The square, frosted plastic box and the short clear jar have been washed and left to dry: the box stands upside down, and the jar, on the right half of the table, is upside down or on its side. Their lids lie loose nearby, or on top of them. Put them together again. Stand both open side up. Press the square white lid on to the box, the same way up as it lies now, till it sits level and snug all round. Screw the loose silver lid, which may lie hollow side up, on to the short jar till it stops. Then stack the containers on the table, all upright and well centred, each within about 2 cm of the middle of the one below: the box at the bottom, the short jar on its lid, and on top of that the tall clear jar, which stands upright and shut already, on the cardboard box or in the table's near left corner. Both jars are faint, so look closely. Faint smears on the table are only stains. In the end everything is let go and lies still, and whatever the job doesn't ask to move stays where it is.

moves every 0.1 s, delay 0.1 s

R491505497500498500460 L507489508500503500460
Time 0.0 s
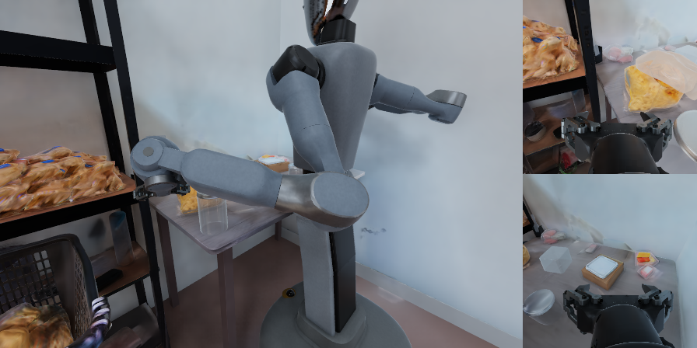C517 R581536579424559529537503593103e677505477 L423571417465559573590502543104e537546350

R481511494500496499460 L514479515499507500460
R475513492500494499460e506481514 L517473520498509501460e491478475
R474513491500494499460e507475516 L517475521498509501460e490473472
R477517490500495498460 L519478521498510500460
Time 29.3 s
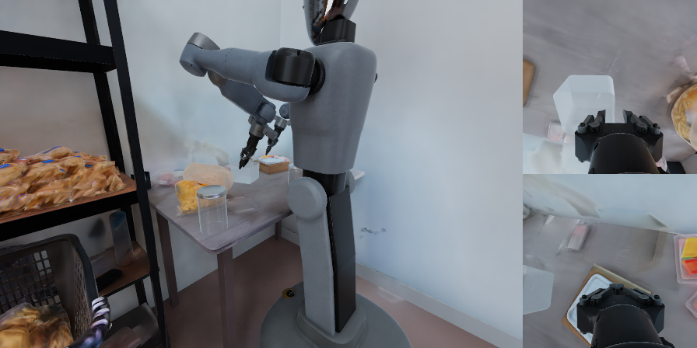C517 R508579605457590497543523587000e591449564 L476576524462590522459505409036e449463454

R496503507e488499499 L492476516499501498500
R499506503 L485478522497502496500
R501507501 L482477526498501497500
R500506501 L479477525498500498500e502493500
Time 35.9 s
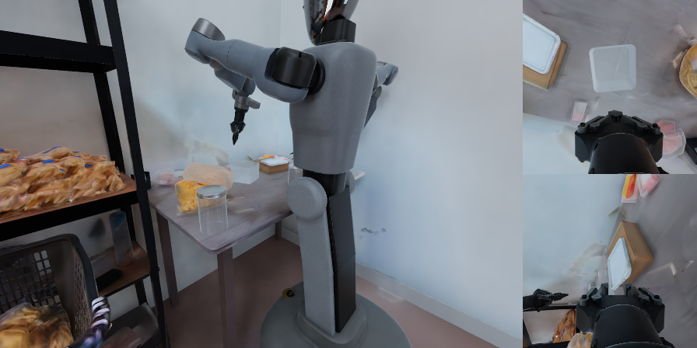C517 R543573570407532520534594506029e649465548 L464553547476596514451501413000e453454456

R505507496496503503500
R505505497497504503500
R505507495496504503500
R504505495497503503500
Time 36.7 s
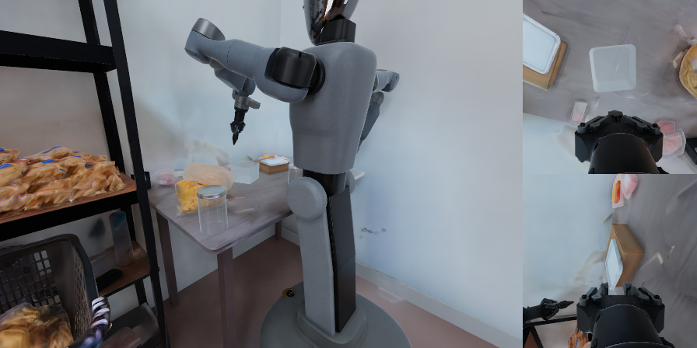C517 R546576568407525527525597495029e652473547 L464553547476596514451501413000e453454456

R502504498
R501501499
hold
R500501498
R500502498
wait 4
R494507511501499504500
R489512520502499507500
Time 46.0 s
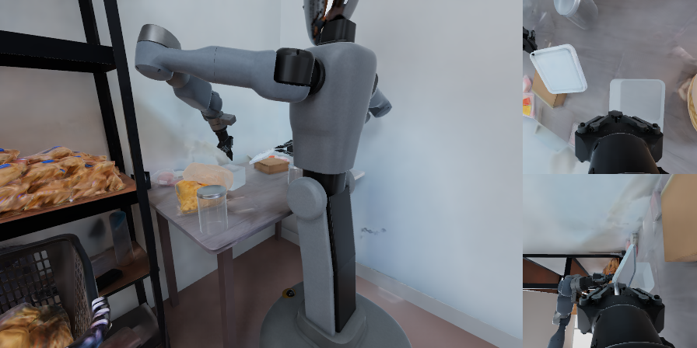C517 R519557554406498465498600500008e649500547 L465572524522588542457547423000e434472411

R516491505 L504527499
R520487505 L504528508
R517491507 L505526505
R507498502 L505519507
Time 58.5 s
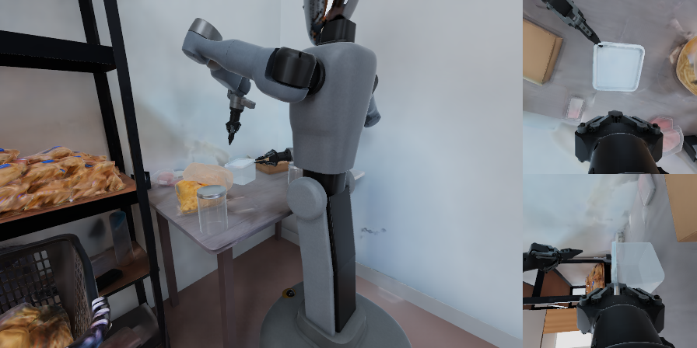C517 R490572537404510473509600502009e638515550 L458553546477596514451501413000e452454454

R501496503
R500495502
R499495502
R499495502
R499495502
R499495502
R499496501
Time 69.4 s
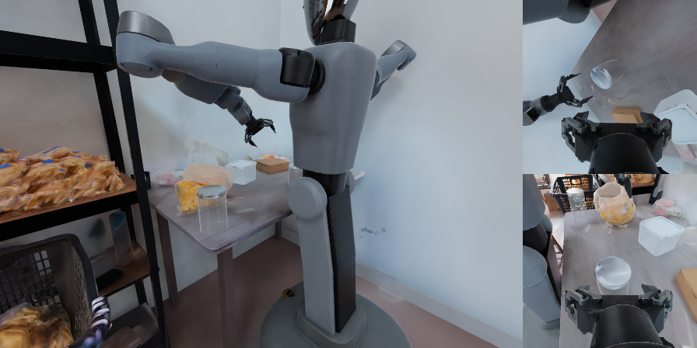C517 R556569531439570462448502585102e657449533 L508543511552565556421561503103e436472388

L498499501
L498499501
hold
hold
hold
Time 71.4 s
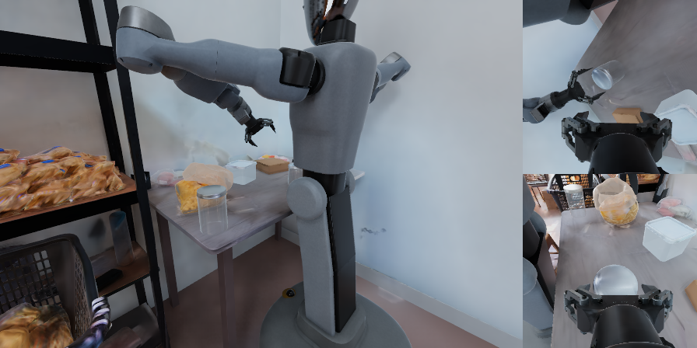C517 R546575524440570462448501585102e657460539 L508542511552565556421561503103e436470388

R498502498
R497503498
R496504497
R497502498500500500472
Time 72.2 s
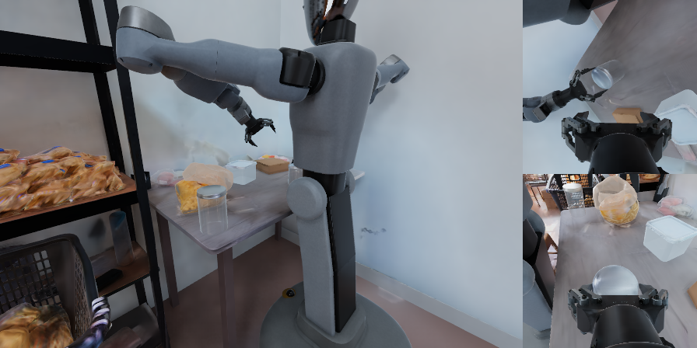C517 R545576523440570462448501585093e657462540 L508542511552565556421561503103e436470388

R499500500500500501482
hold
hold
hold
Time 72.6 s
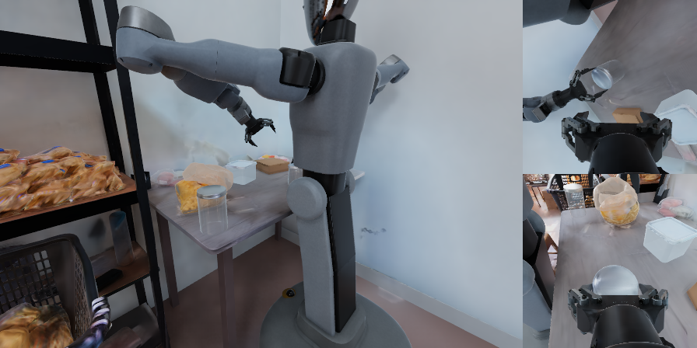C517 R544576523439570462448501585093e657461539 L508542511552565556421561503103e436470388

hold
R500492500
R500484500
R506481513501499500490
R512483525501498500490
R509490524
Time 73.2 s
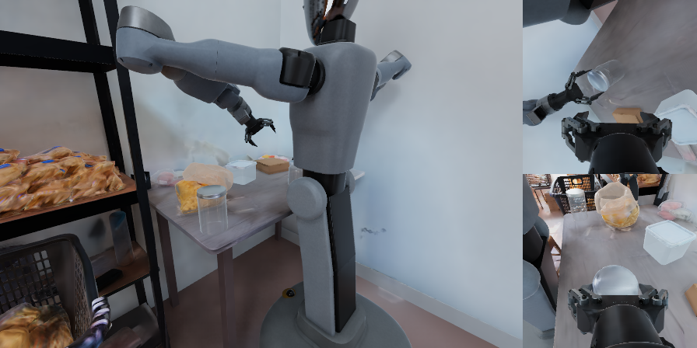C517 R546571525440570460447502585093e657458538 L508542511552565556421561503103e436470388

R509497526501499500490
R513500529500497500490
R514502536
R513506535501499501490e497504506
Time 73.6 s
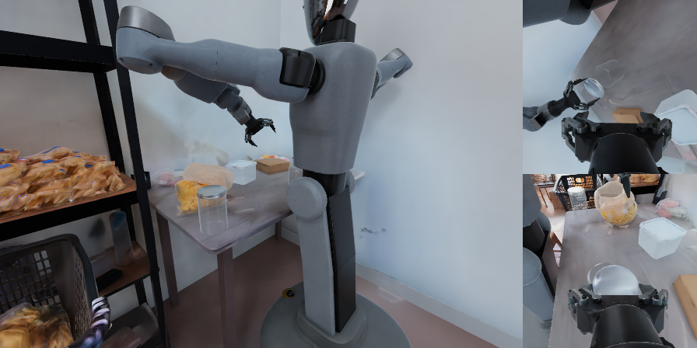C517 R552570537442570459444502583093e657457537 L508542511552565556421561503103e436470388

R513511533501498501490e496509509
R514514531
R511519528501499500490
R510525525
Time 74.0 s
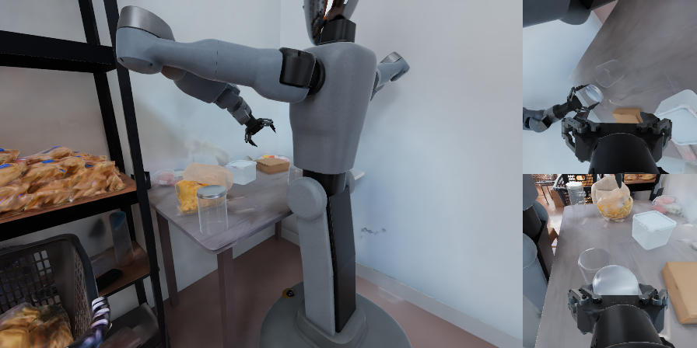C517 R556574547442570458442501582093e656461540 L508542511552565556421561503103e436470388

R508526522500499500490
R507526518
R505524515
R505521511500499500490
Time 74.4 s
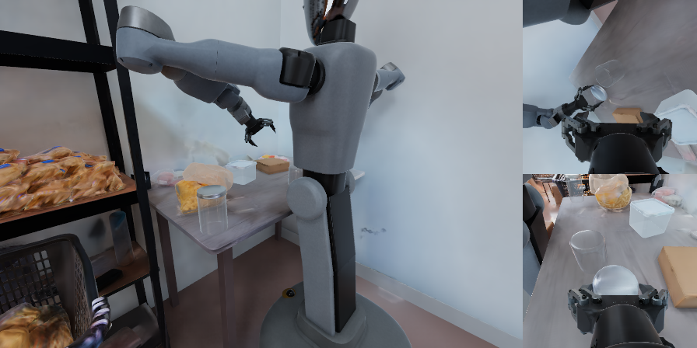C517 R559584554442570457441501581093e655471543 L508542511552565556421561503103e436470388

R504517509
R502514506
R501511503
R500509500
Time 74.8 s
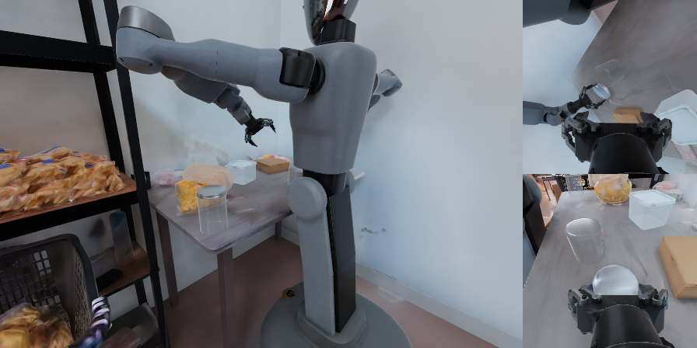C517 R560591557443570457440501580093e655477545 L508542511552565556421561503103e436470388

R500508500
R500506500
R501505501
R500505501
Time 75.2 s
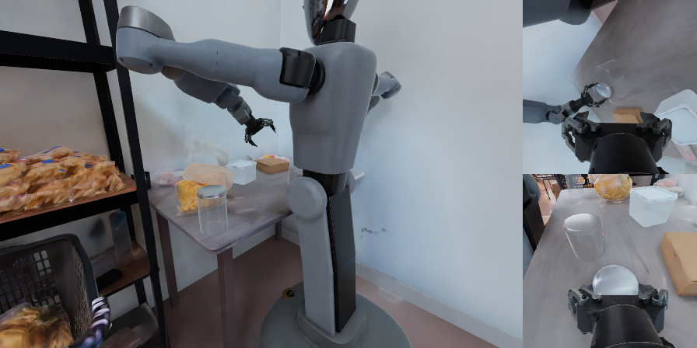C517 R560594557443570456440501580093e654480545 L508542511552565556421561503103e436470388

R500506500
R500505500
R501503500
hold
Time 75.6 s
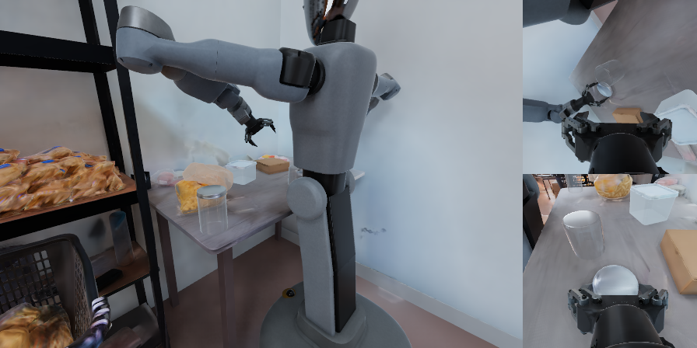C517 R560596557443570457440501580093e654482546 L508542511552565556421561503103e436470388

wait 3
R500502500
R500504500
R500505500
R500505500
R500505500
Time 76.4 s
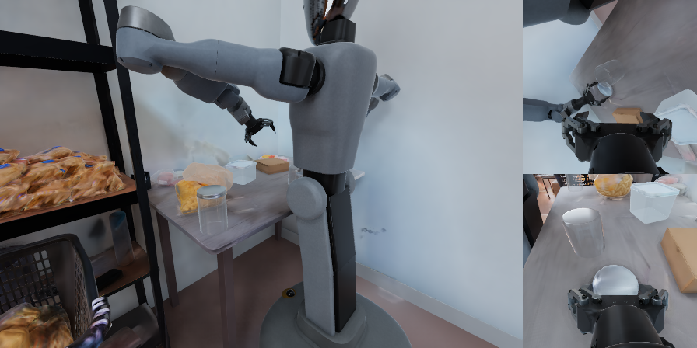C517 R560597557443570457440501580093e654482546 L508542511552565556421561503103e436470388

R500505500
R500500500
R500500500
R501499500
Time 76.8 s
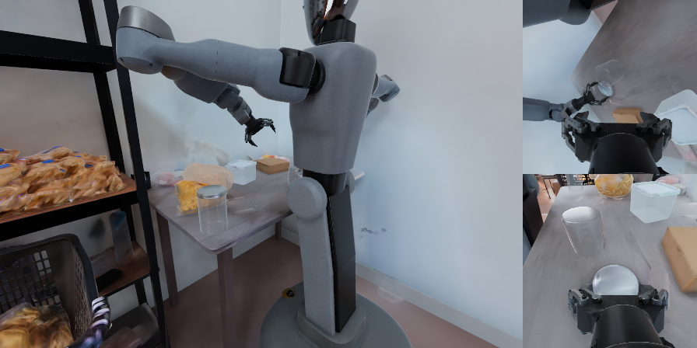C517 R560598557443569456440501580093e654483546 L508542511552565556421561503103e436470388

hold
R500500500500500500514
R500500500500500500510
R500499500500500500508
hold
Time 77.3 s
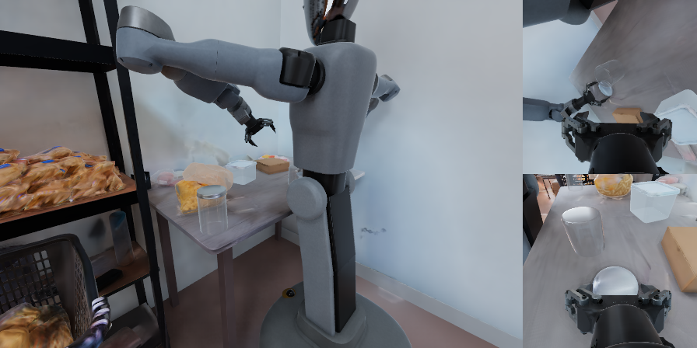C517 R561598557443569456440501580101e654483546 L508542511552565556421561503103e436470388

hold
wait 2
R501489501
R503478502
R501465493501501500500
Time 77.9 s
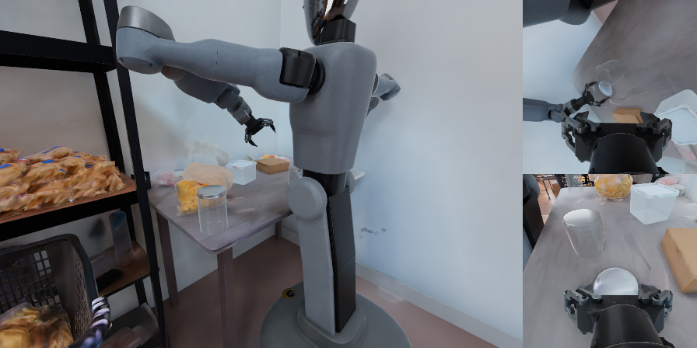C517 R561595557443569456440501580102e654480545 L508542511552565556421561503103e436470388

R497457482501503500500
R495465470
R495477464499502500500
R495482464499503500500
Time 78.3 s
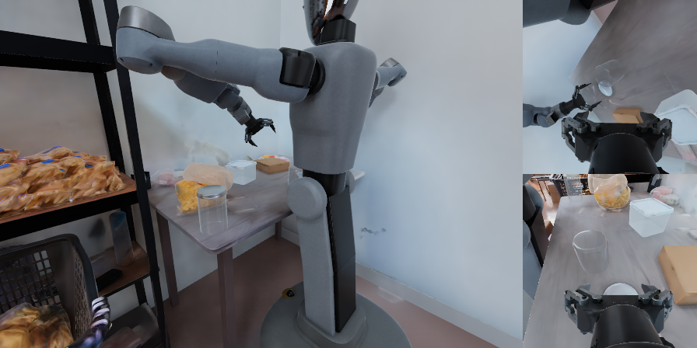C517 R561581551441570460444500583102e656464541 L508542511552565556421561503103e436470388

R498488474
R497493477
R497496479500501500500e495485499
R498497480e494485499
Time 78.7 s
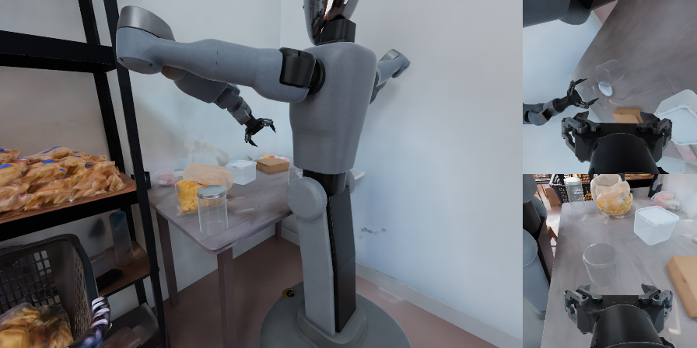C517 R559577541440570461446500584102e656456539 L508542511552565556421561503103e436470388

R499498482
R498498487
R499498489500501500500
R500499491
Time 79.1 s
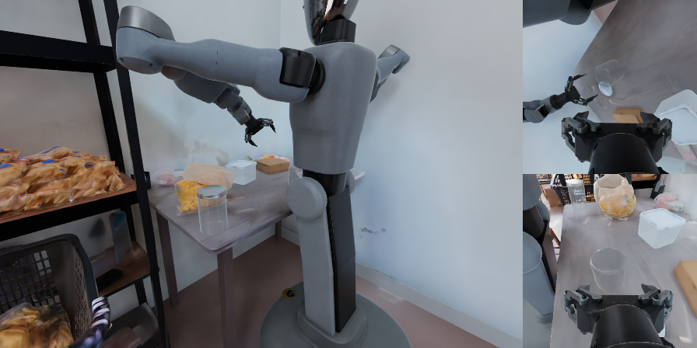C517 R558576535440570462447500585102e654452538 L508542511552565556421561503103e436470388

R500499492
R500500494
R500500495
R500500495
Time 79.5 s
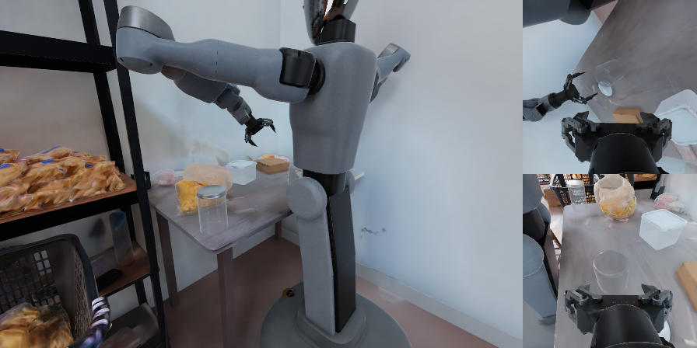C517 R558576532440570462447500585102e654450537 L508542511552565556421561503103e436470388

R500499495
R500500496
hold
hold
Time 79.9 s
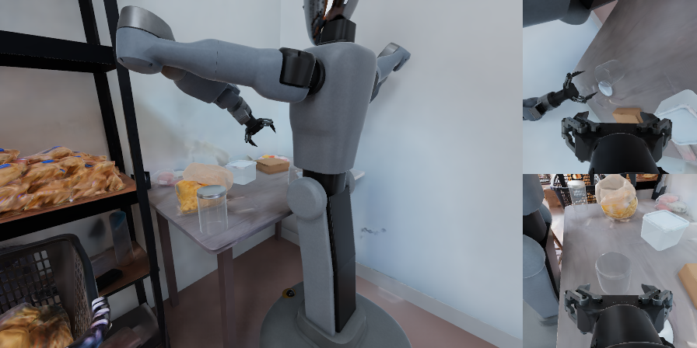C517 R558575531440570462447500585102e654450537 L508542511552565556421561503103e436470388

hold
R488501492
R477501485
R472498481
R483497489
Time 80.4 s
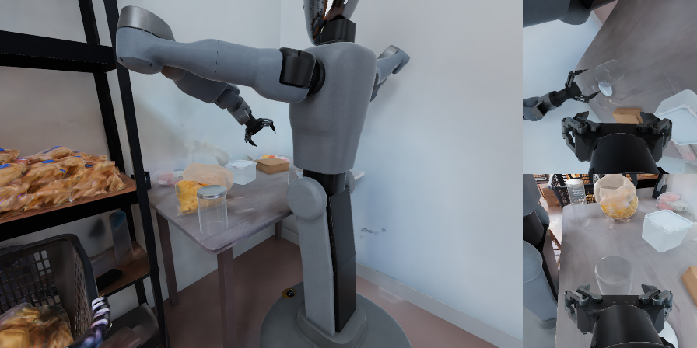C517 R553576528440571462448501585102e654453539 L508542511552565556421561503103e436470388

R488503493
R489509496
R488509494
R491508496
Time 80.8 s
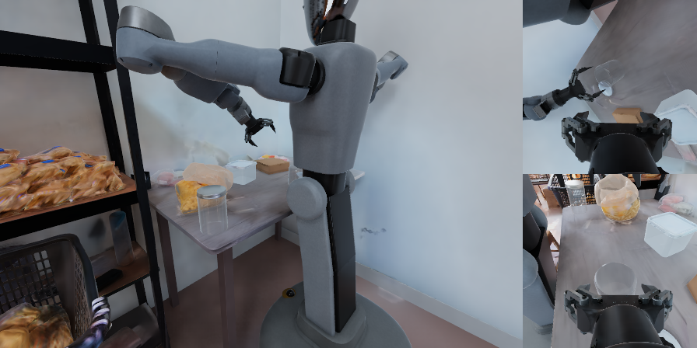C517 R548578524440570462447501585102e655458541 L508542511552565556421561503103e436470388

R493506497
R494505498
R496503500
R497502500
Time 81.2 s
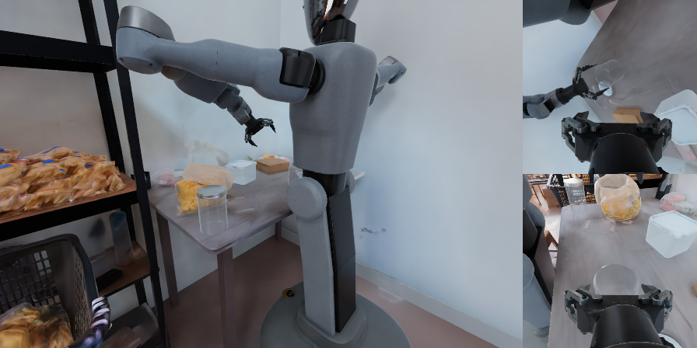C517 R546581522440570462447501585102e655463542 L508542511552565556421561503103e436470388

R497503500
R496504499
R496503499
R496503500
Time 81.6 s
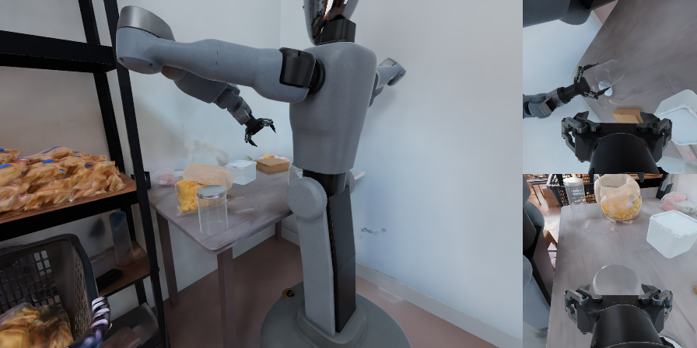C517 R545582522440570462447501585102e655465543 L508542511552565556421561503103e436470388

R497502501
R498501501500501500462
R499501502500501500462
R499500500500500500472
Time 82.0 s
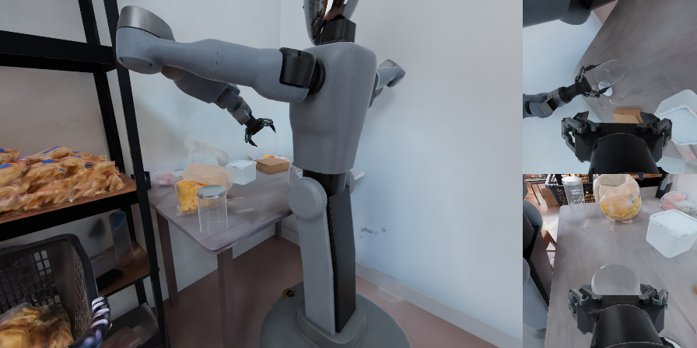C517 R544583522440570462448501585092e655466543 L508542511552565556421561503103e436470388

R499500500500500500474
R499500500500500500474
R500500500500500500474
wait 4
R500485500
R500470500
R494464501496502497490
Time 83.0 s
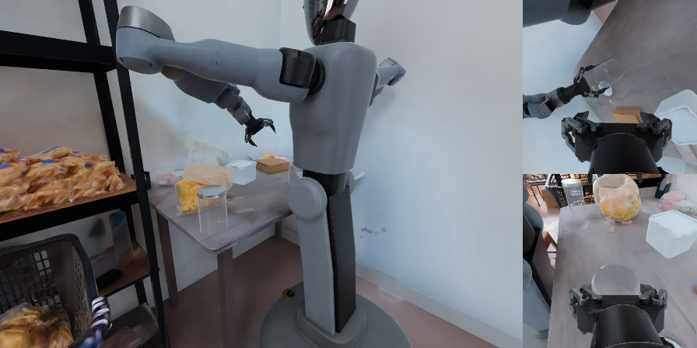C517 R545579522440570462448502585091e655464542 L508542511552565556421561503103e436470388

R490467500492505493490
R486477501490507492490
R486486501489508491490
R485491501487508491490
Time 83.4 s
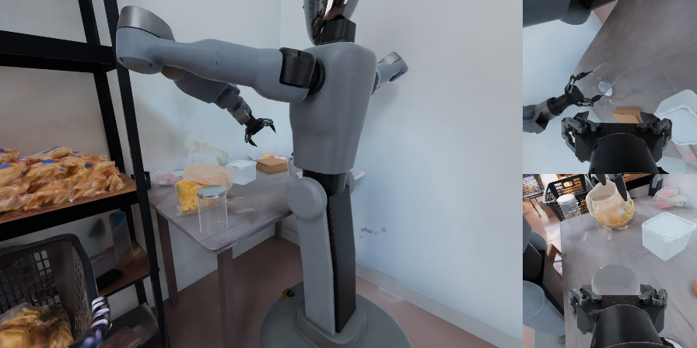C517 R541569521445572458457519588091e656461541 L508542511552565556421561503103e436470388

R484491503487508492490
R484492503487509492490e497527509
R485491503487509492490e496529508
R487493502486508492490
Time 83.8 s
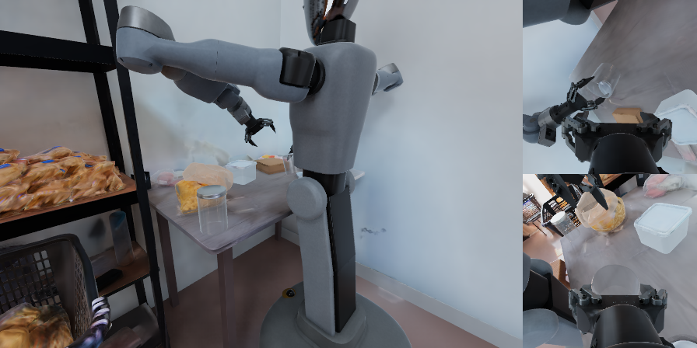C517 R536566521449570450472541587091e655473544 L508542511552565556421561503103e436470388

R484491503486508493490
R483491504486509494490
R484492503486510498490
R492497504492505498490
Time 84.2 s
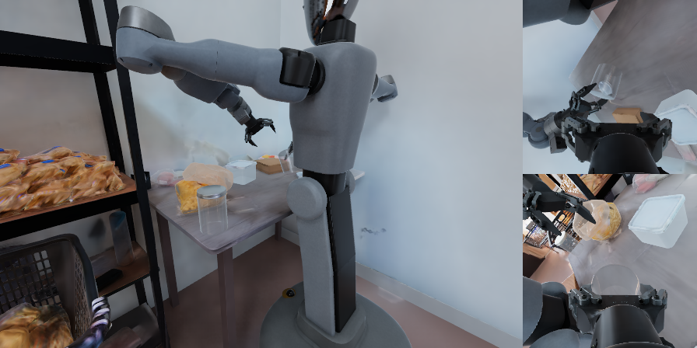C517 R531563520448563442487561578091e653484547 L508542511552565556421561503103e436470388

R497499504498500496490e491491509
R492494503494502494490e483483515
R486490503488505492490e471471524
R483489505483508490490e465467527
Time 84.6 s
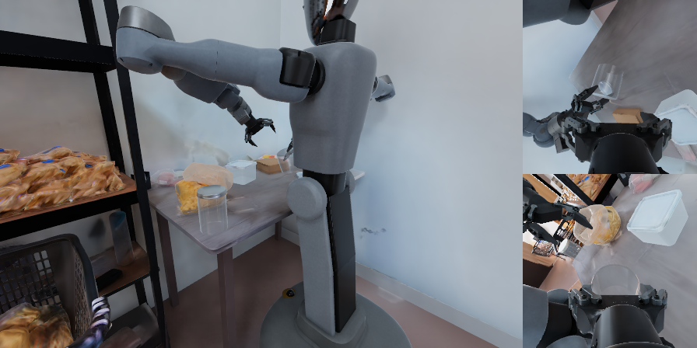C517 R528562519448558438491569572091e649482550 L508542511552565556421561503103e436470388

R482488509479510489490e461463527
R482488514477512488490e461463526
R483490518478513488490e463466522
R490495518488509493490e476475513
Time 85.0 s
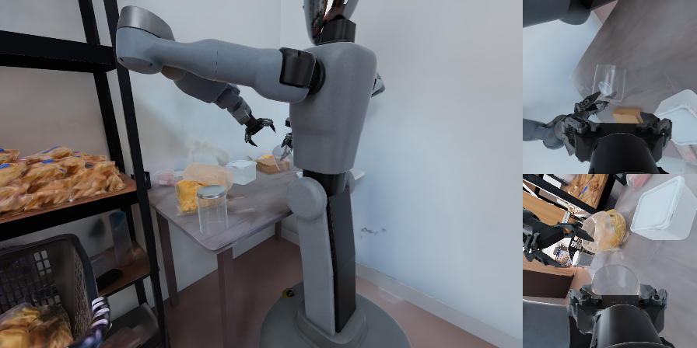C517 R523558517447547429504585553091e640478556 L508542511552565556421561503103e436470388

R493498512493506497490
R492495503490505498490
R492496501490504498490
R496500501494502498490e484489506
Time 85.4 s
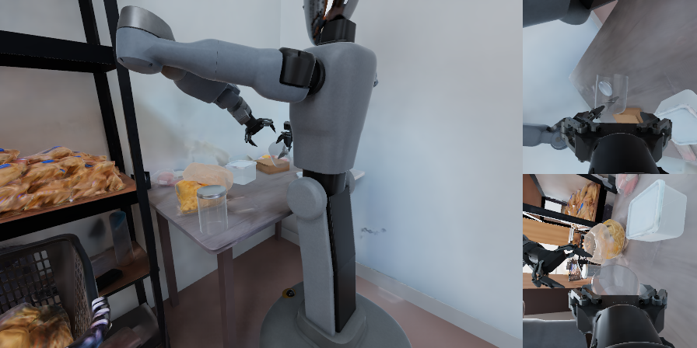C517 R519556520443539428513591539091e633472560 L508542511552565556421561503103e436470388

R497500501495502498490e483486506
R495497503495503499490
R495497502494503500490
R495497501494503499490e484490505
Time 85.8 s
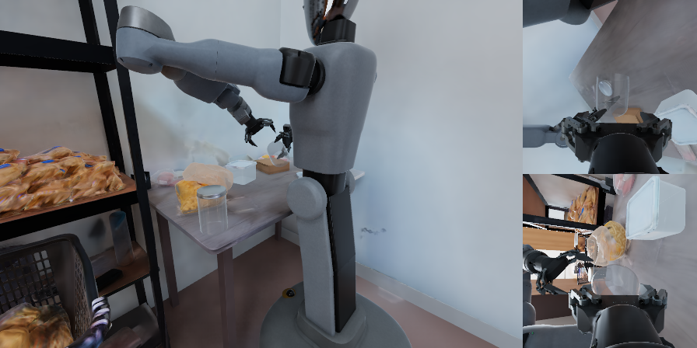C517 R517555520442534426516594531091e627468562 L508542511552565556421561503103e436470388

R496498501494503499490e480487506
R496498502497502499490
R498500502
R499499502e495496501
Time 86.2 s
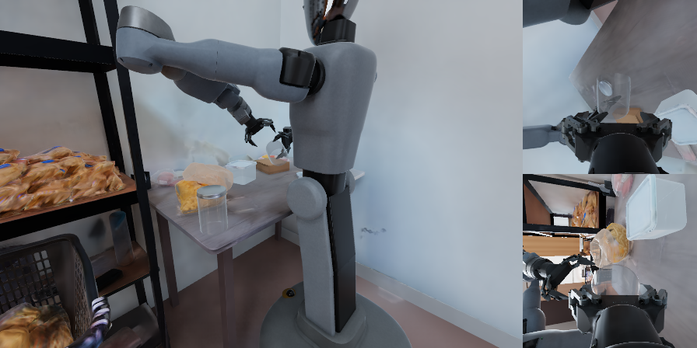C517 R516555520439530426519595523091e622465564 L508542511552565556421561503103e436470388

Re496497501
R499499501
R499499501
hold
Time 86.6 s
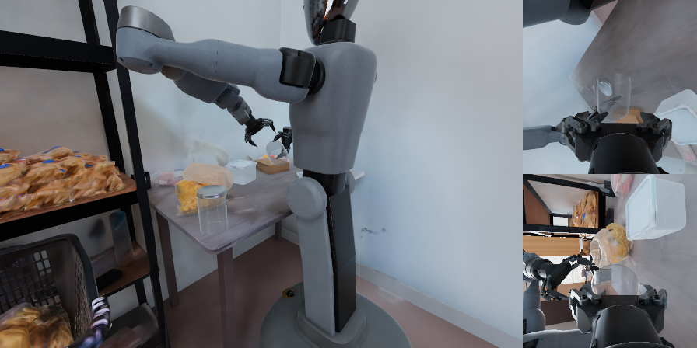C517 R516555520440530426519595523091e621465564 L508542511552565556421561503103e436470389

hold
L509512503
L518524505501499501500
L523529502
L516517499
L511512504
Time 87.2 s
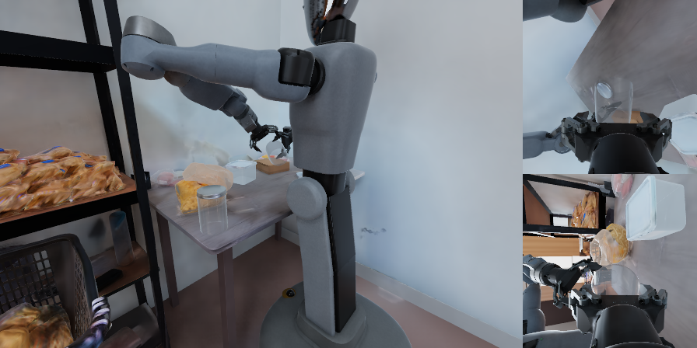C517 R516555520439530426519595523091e621465564 L514550513551565557420560503103e435472395

L509512510
L510513509
L506511508
L505509506
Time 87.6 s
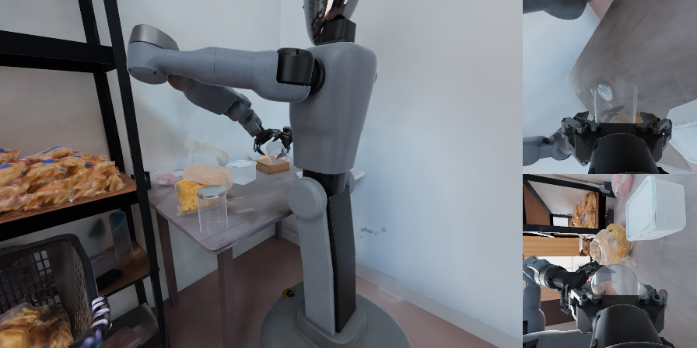C517 R516555520439530426519595523091e621465564 L518554516551565557420560503103e434474401

L503506504
L503505503
L502505503
L503506503
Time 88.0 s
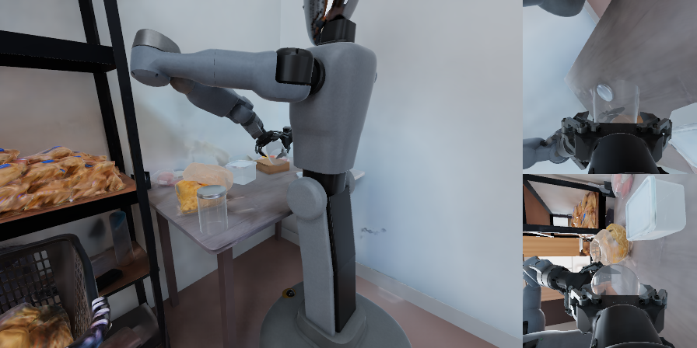C517 R516555520439530426519595523091e621465564 L520556518551565557420560503103e433475405

L502505504
L503505503
L502504503
L501503501500500500462
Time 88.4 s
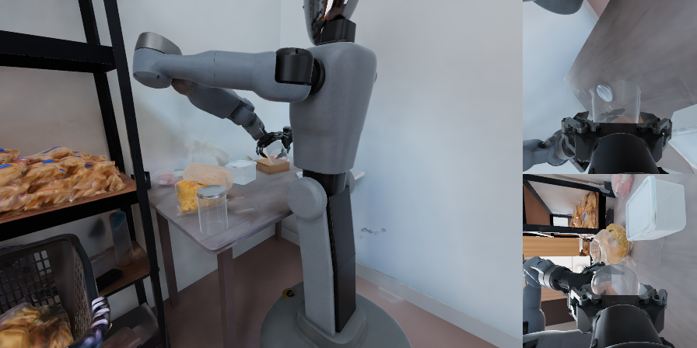C517 R516555520439530426519595523091e621465564 L520558519551565557420560503103e433476407

L500502501500500500462
L500501500500500500470
L501500500500500499479
L501500500500500499479
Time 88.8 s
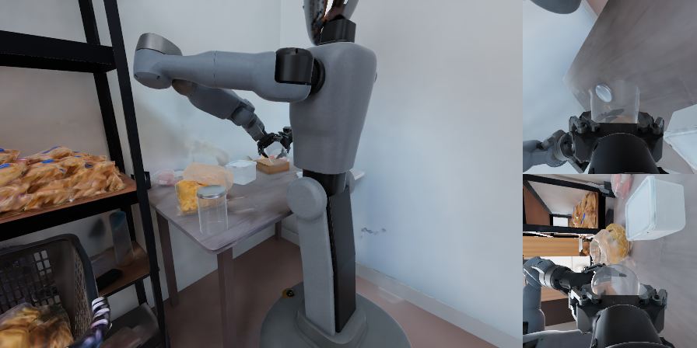C517 R516555520439530426519595523091e621465564 L520558519551565557420560503087e433476408

L501500500500500499479
hold
hold
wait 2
R500499500499500501514
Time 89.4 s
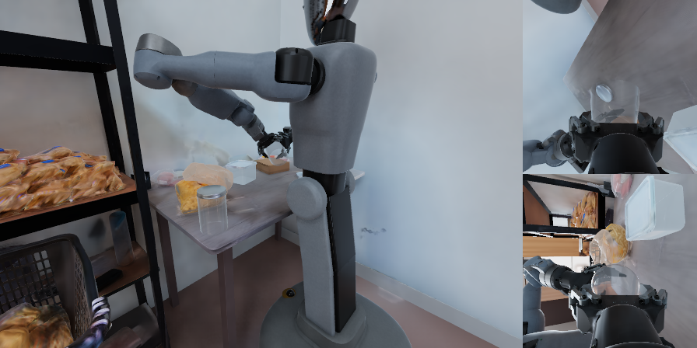C517 R516555520439530426519595524091e621465564 L520559519551565557420560503087e433477408

R500499500499500501513
R499499500500500500510
R500502501
hold
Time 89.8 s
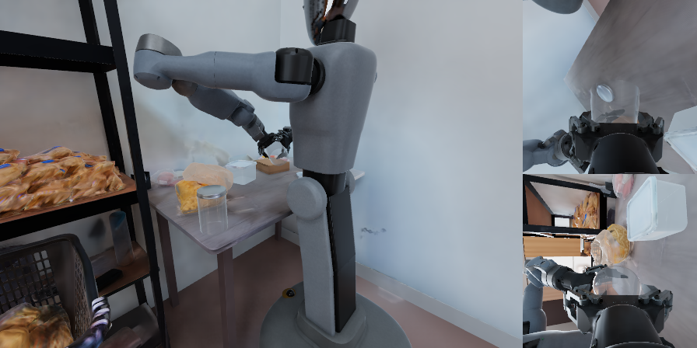C517 R515554520439529426518596523102e621465564 L521558519552564557421561503087e433477408

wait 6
R510496511
R519491522
R512492521
R512496520504496501500e494486499
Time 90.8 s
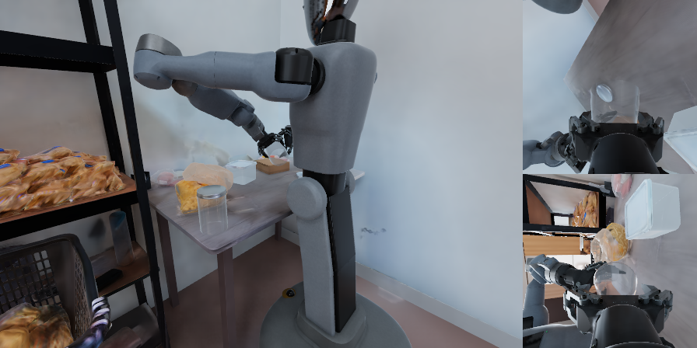C517 R520553525440530426519595523102e624464563 L521558519551564557421561503087e433477408

R519497523507491502500e486481501
R515502524512488502500 L502501500498498497490
R510507516513487502500 L504503501495495494490
R507507510512485503500 L505505502492493491490
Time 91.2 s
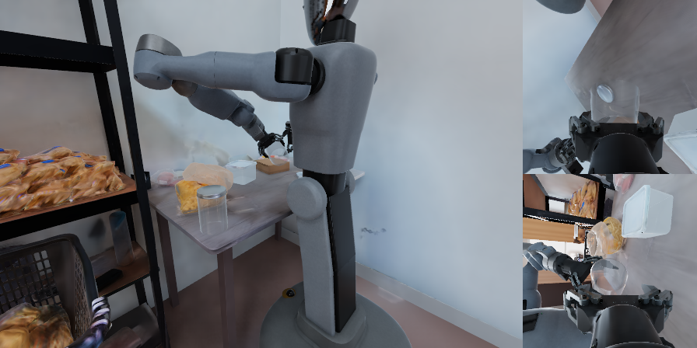C517 R527553532450537422513592536102e620459563 L521559519552564556422563500087e433477408

R506507510512485503500e467480503 L505505503491492489490
R506508510512486503500e465477501 L504505504491491488490
R509508510513485503500 L505506504491491488490
R509508510512485504500 L505506504491491488490
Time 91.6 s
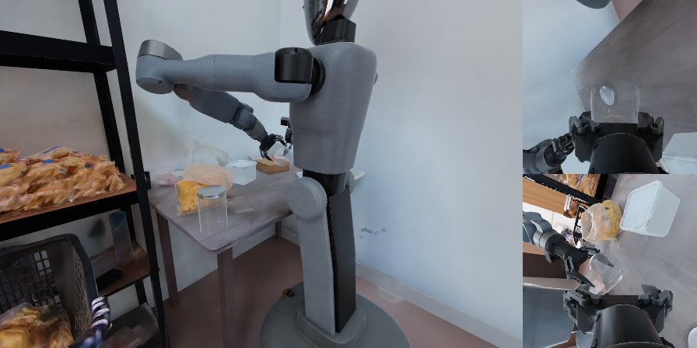C517 R530557536466549420499585553102e608452564 L524560520556563554435574483087e433480410

R507507509511485505500 L505506504491491488490
R506507509511485505500 L505506504491491488490
R506507509511485505500e486489497 L505506503491491488490
R506506508511485506500e489490497 L505506503491491488490
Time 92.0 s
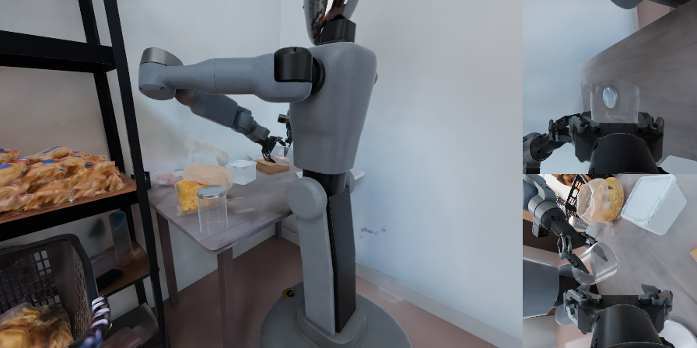C517 R535561540482562424478573565102e603449563 L527563521561559554455581463087e433484412

R508507508511484506500 L505506503491492488490
R508507508511484506500 L506506503491492488490
R506507507510484506500 L505506504491491488490e501502508
R505506507510485506500 L506506503491491488490e501499509
